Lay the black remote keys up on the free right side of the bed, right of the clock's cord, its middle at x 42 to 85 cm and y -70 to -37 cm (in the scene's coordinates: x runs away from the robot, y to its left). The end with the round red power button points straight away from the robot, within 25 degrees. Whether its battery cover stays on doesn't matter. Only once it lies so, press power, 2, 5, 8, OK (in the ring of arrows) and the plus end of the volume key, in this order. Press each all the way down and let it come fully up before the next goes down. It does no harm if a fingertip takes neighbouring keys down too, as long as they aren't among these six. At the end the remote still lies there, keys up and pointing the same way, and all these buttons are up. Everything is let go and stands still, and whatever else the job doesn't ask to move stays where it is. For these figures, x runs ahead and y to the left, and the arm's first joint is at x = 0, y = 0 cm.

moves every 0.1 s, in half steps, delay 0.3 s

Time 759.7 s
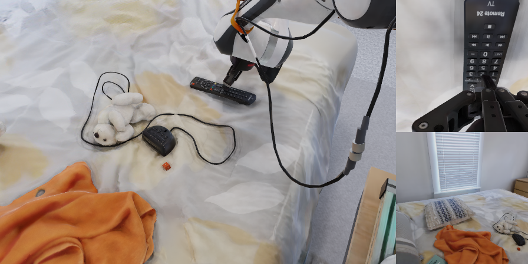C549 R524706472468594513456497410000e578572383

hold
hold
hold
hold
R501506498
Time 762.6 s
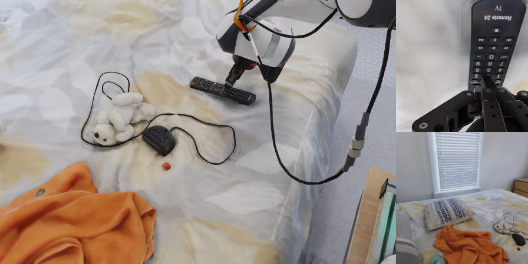C549 R525706473467594513456497410000e579572384

R505498493
R504496495
R503494497
R503494497
R503492499
R501494498
R501496498
hold
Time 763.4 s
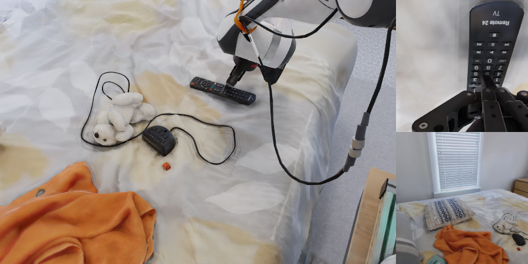C549 R526707472468594513456497410000e579572384

hold
hold
hold
hold
R498500504
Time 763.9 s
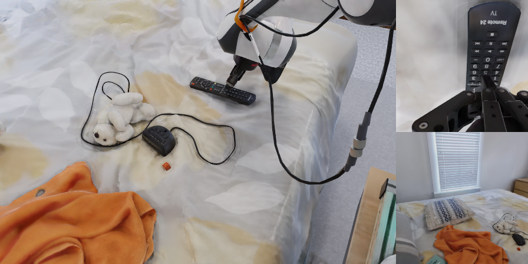C549 R526706472467594513456497410000e580571383

R497500503
R497506503
R497512503
R497520503
R498526504
R503530499
R504532495
R503526497
R503524497
R503496499
R503468499
R504462500
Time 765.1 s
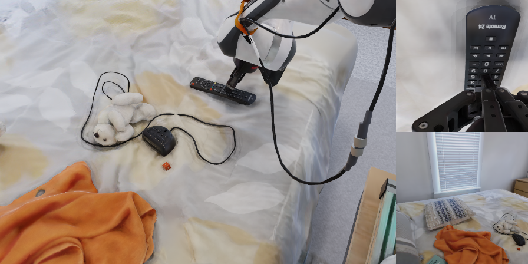C549 R526708471467594513456497410000e580572384

R505460498
R513474495
R521492492
R522510490
R517522492
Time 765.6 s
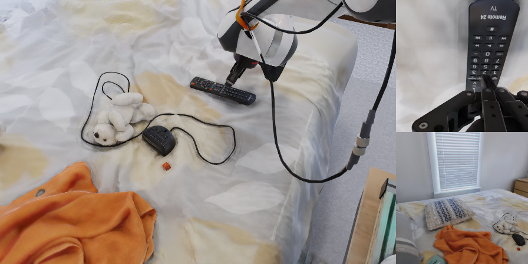C549 R526703472467593515456499410000e581569383

R509524493
R504526495
R501522498
R499518502
R498516504
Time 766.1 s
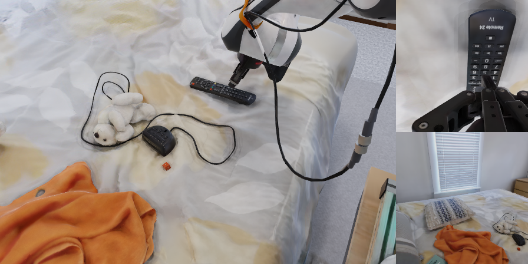C549 R528703471467593514456498410000e582568382

R498512506
R498512506
R498512506
R498512506
R497510507
R497506507
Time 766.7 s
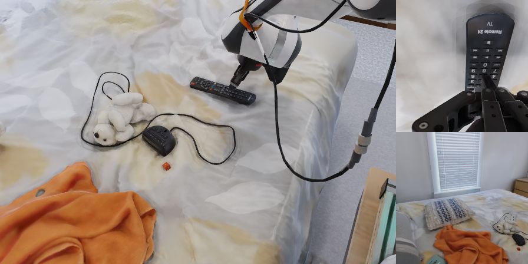C549 R529705470468594514456498410000e582569383

R498502506
hold
hold
hold
hold
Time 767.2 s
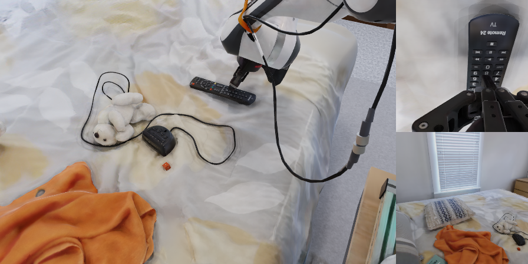C549 R528706471468594514456498410000e581570384

hold
hold
hold
hold
R501504498
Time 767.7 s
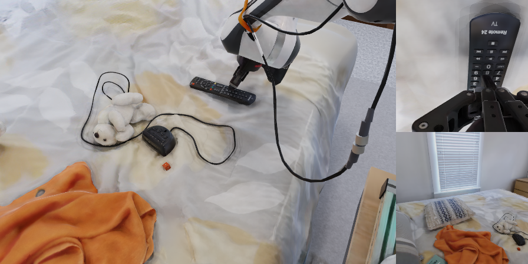C549 R528706471468594513456497410000e581570384

R501510498
R501516498
R501522498
R502524494
R502524494
R502522494
R502522494
R502494494
R502466496
R498456499
R494448499
R464452513
R435462524
